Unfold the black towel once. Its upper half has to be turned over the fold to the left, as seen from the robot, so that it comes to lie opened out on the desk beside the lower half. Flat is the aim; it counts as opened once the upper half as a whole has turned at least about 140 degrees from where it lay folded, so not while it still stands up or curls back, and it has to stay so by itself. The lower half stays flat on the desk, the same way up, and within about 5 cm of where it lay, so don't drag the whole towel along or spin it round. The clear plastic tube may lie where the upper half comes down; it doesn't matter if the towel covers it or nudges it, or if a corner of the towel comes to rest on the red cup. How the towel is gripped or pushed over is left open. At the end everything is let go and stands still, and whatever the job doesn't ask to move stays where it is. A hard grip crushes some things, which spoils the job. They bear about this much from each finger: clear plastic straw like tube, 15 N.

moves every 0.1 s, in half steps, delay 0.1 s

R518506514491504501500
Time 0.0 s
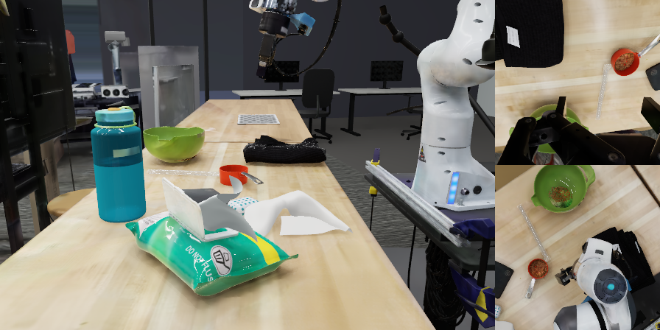C516 R511525529476597493489490401090e638432501

R534514530485508503500
R555522544476514505500
R569526551471516508500
R571522542470514510500
R574520540469514512500
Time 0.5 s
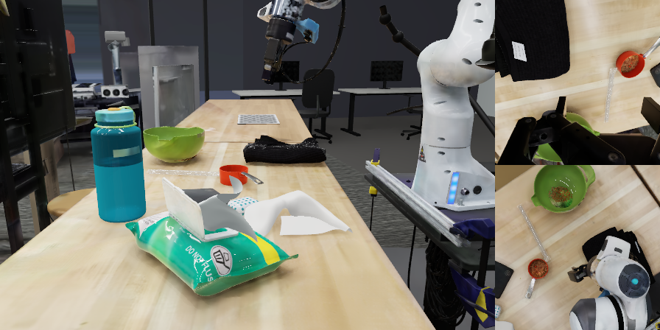C516 R517529537475596486481481404090e640432503

R576518536469514512500
R570516531471512511500
R571518532469514512500
R570520535467514512500
R564520533469514512500
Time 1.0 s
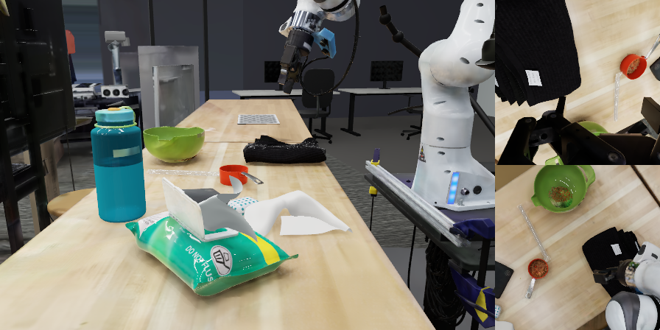C516 R529534547468591473472463411090e645434505

R565524534469514512500
R564526537469514512500
R559526534471512511500
R561530540471514511500
R559534544473514510500
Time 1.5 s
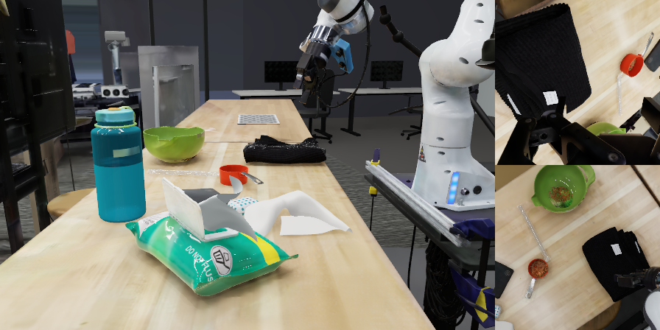C516 R541540555460583460465446423090e648435508

R555534544474514509500
R554536550473514507500
R552538554473514507500
R547536555475512506500
R547540557476512505500
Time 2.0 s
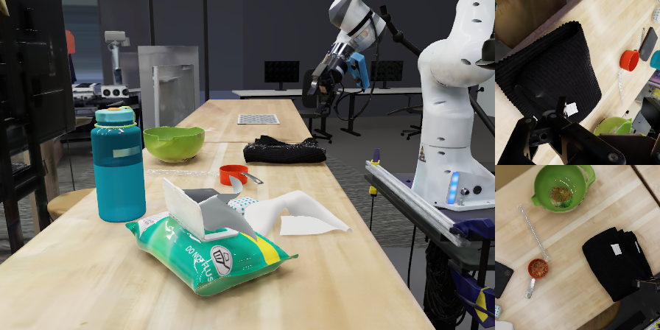C516 R553547563450572451461431439090e645435513

R539536551481510504500
R529526543488506501500
R526522543492504499500
R523516538493504500500e514520547
R521512532489504505500e551528552
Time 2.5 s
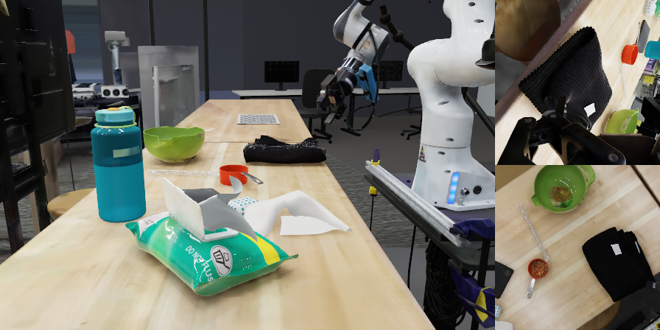C516 R561554570445564446458424451090e633435520

R522510526488506507500
R518508521486506508500
R510506517486506508500
R506506515488504507500
R505504516489504505500
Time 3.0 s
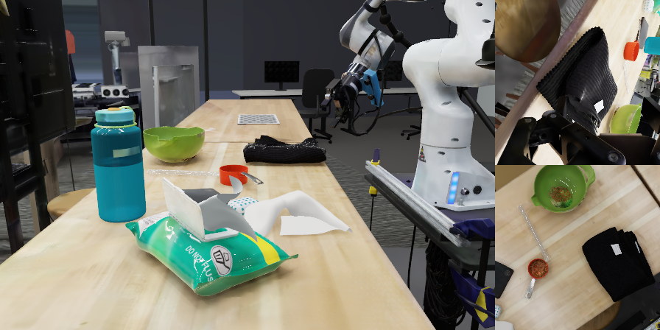C516 R566557574443561445458421456090e639438526

R505504516491504504500
R507506517491504501500
R504504512494502502500
R501502509
R499498506
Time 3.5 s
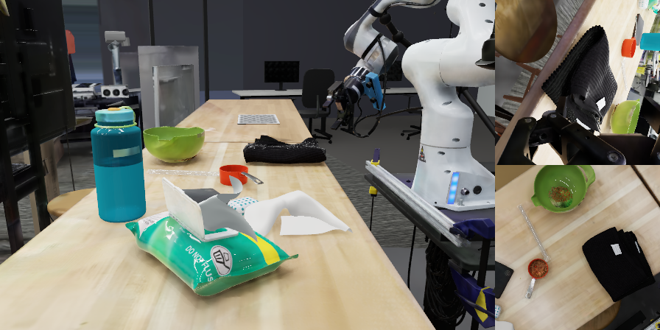C516 R567558576440558444459418460090e644441530

R499498506
R499498506
R499498506
hold
hold
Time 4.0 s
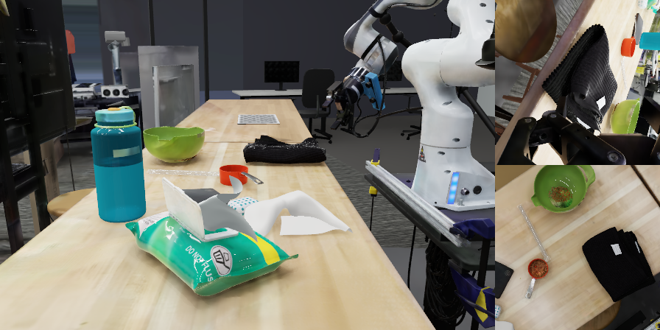C516 R567558577440557444459418460090e645442531

hold
hold
hold
hold
hold
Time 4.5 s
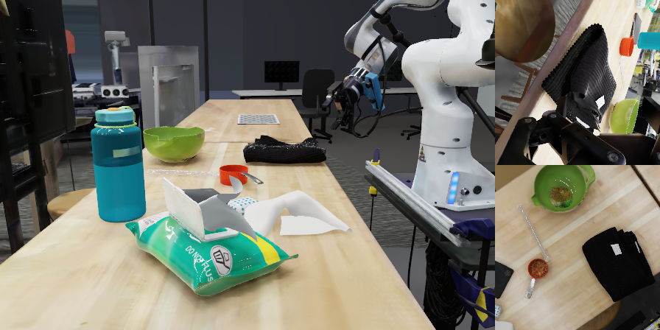C516 R567558577440556443459417461090e646443532

R494512495497502502493
R486524491493506508493
R477542485488510514484
R467554482486514518489
R459564481484518522481
R453568480482520523490
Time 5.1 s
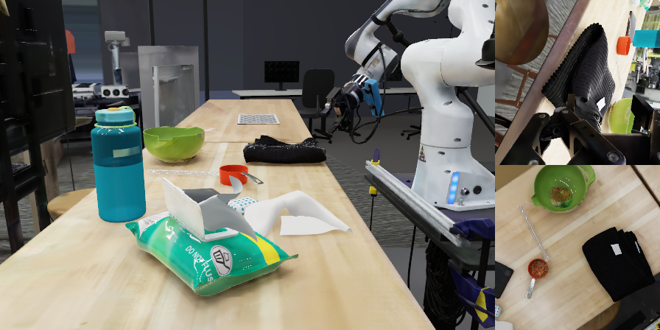C516 R565562575436551442462414467070e649447536

R457560482489516518492
R459550485495512514500
R469536491499508508500
R477528492504506505500
R482522493507504502500
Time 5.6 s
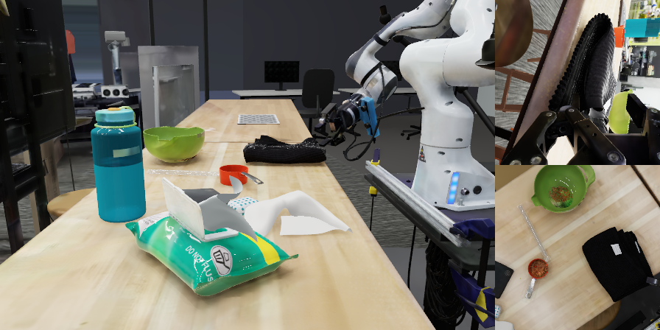C516 R559571572429540442467408477061e657457545

R485518493507504502500
R486514491506504501500
R483512487506504501500
R479512485506504501500
R475512483506504501500
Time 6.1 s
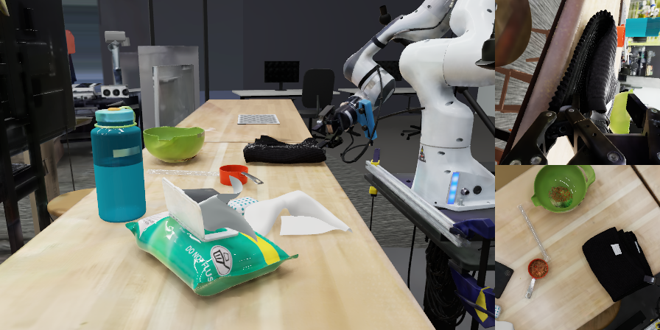C516 R557573571429539442468408477061e657459547

R477508485507504500500
R479502485507506500500
R483496487507502500500e502490489
R488488487506498501500e499488488
R493484488506482501500
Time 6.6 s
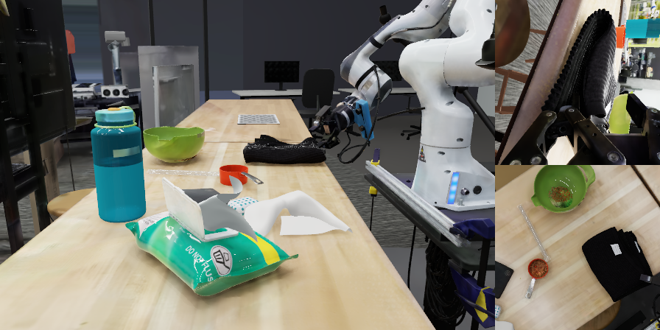C516 R555573569430540441468408476061e656459547

R499480486506468501500
R505482489503456500500
R502484496503452500500
R497494502501450502500
R492502506501450502500
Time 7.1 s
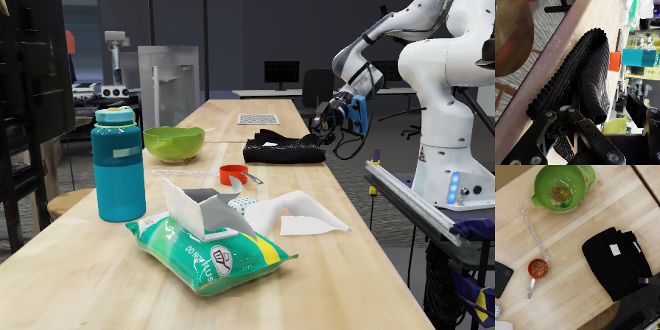C516 R555570566445541427475409467061e652460551

R484510509498448501500
R479516513498448501500
R472514516497450502500
R467512516497450502500e437582566
R457510519498462504491e446574555
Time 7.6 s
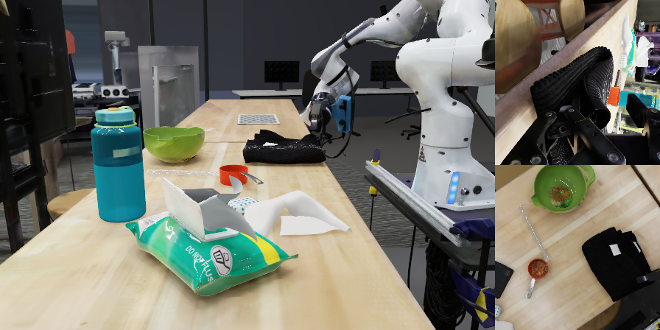C516 R554572566474542413486409460061e642469561

R448508521498476504491
R459502518496488505494
R462498516496494505494
R466496515498496504494
R468496514
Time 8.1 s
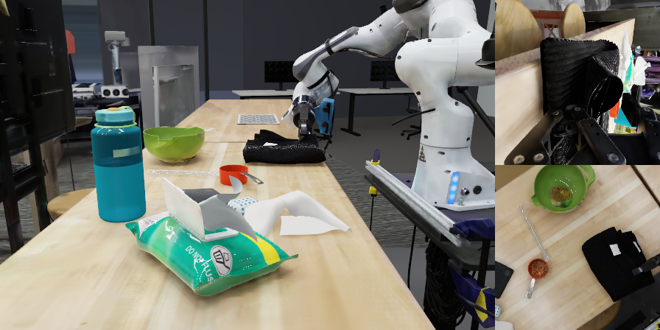C516 R547574567487541410493409460048e633479568

R470494510
R471492508500498503495
R474492509501498502495
R474492509
R476492508
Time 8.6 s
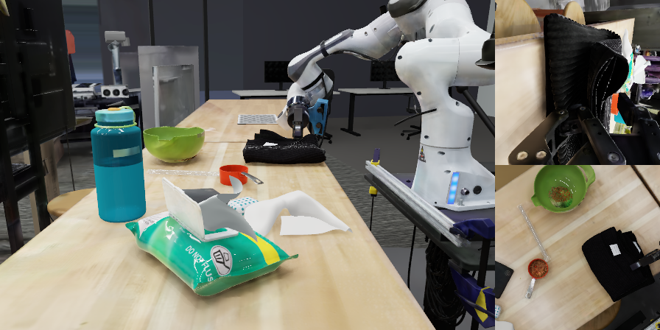C516 R542575568488541409493409460041e630482570

R478492507
R482492506500500503460
R488490504500500503460
R491490504500500503464
R494490505500500503474
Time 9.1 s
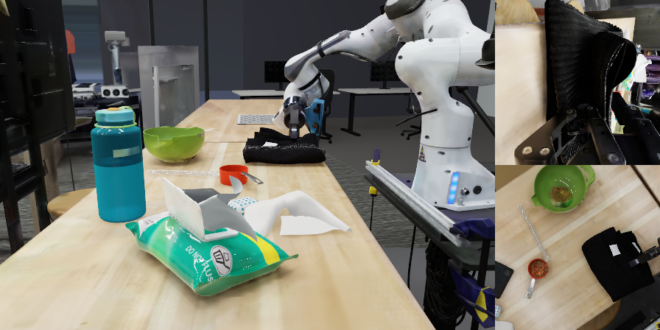C516 R540575569489541409493409460025e628483571

R494490505500500503478
R494490505500500503478
R494490502501500502478
R494490502
R494492499
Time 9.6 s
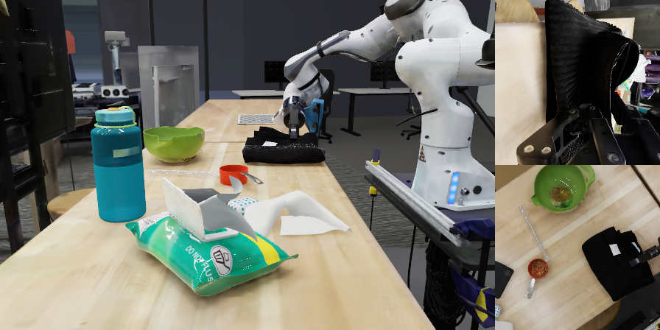C516 R540575569489541409494409460022e628484571

R496492498
R499492498
R499494498
R500494497
R500494497
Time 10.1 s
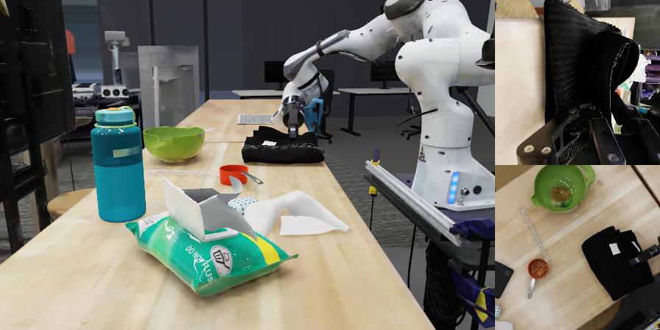C516 R539574570489541409494409459022e628484571

R502496499
R502496499
R502496499
R503498498
R503500498
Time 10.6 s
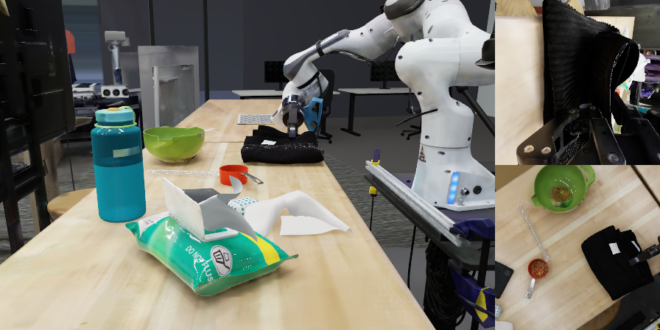C516 R539574570489541409494409460022e628483571

R503500498
R505500496
R505502496
R505502496
R503502498
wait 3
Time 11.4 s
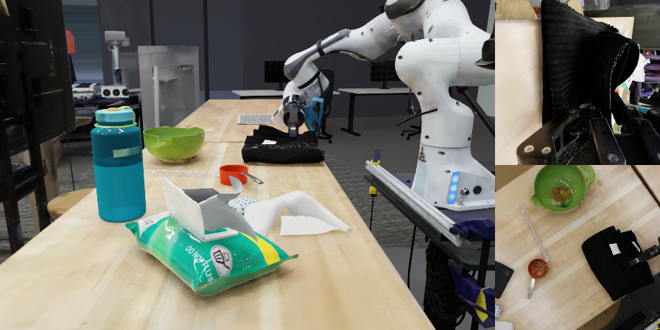C516 R539573569489541409494409460022e628482570

R500492500510500500490
R500482500520500497490
R500466497535500494490
R502454496549500492490
R506446491558500488490
R509444486563500484490
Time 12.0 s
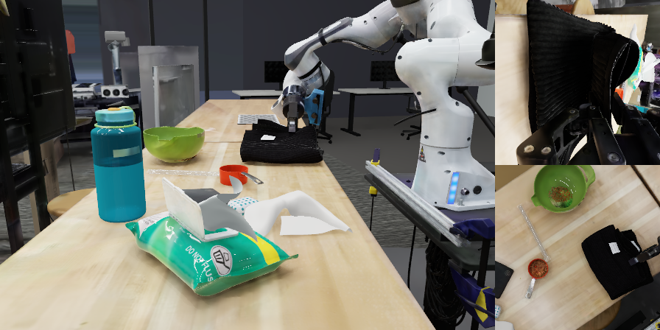C516 R538568569488552415493414449022e629472565

R512442479566500482490
R513442473566500482490
R512444466566500482490e471350325
R510446463566502482490e453360297
R508456467560504484490
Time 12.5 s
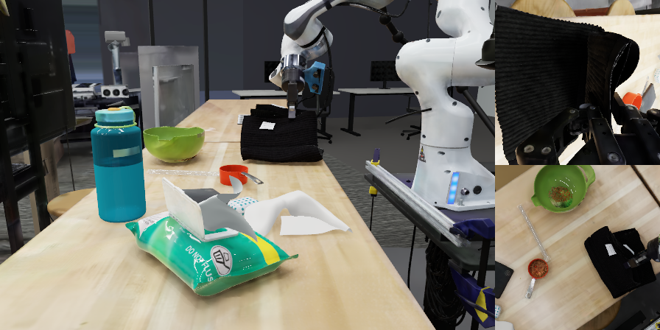C516 R537555562493578438489438422022e629448544

R511476477548504485490
R506484481547504486490
R495484494537504493490
R480468483540502498490
R475458469549502499490
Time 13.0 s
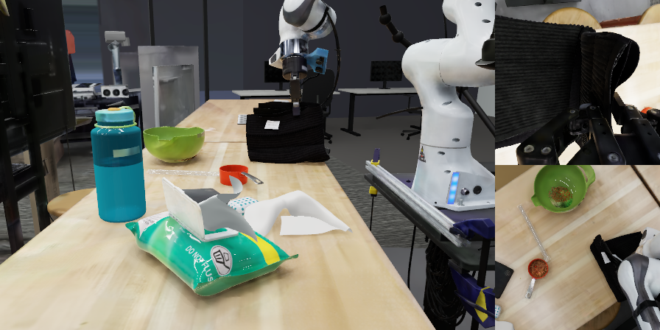C516 R540552554503592462484463408022e625434519

R470452452554502500490
R466446440557500503490
R467446445556500506490
R469444454558500508490
R466444468559500509490
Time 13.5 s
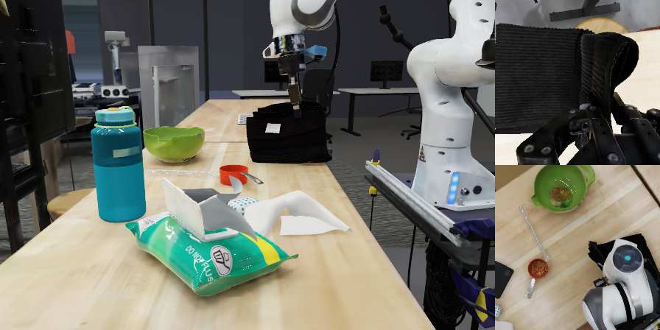C516 R539551543515599493484495401022e631433513

R464444474560500511490
R462448478561500512490
R461452477561500512490
R460462472560500511490
R456470467560498508490
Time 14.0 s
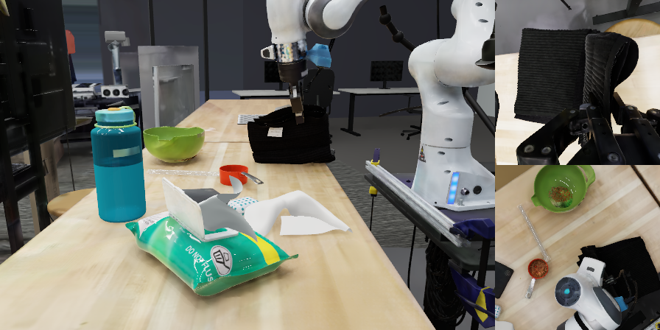C516 R540552534520594527487530406022e630431507

R451480457560498508490
R445488446560498508490
R445484456546498509490
R443490452544498510490
R433490450546498509490
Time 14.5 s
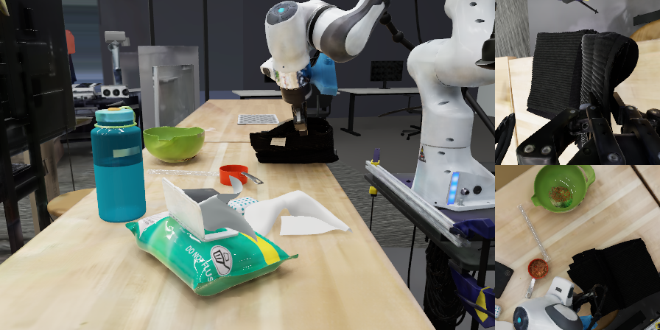C516 R541559524525580555491559419022e618430500

R427480454541498512490
R422486451541496512490
R420488452539496513490
R420486455538494514490
R421482459531494515490
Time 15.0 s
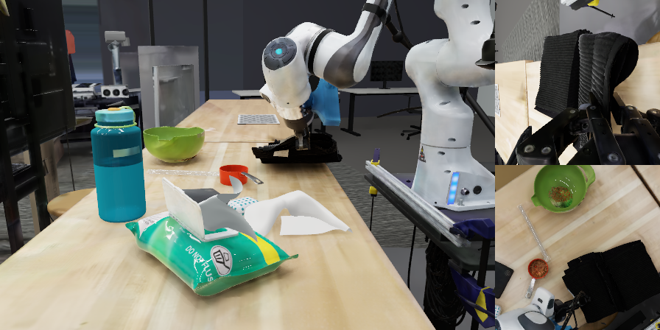C516 R542566517529564572495576435022e601433491

R421480463525494517490
R420476469520494517490
R422472471516494518490
R422468471514492519490
R422466471511492519490
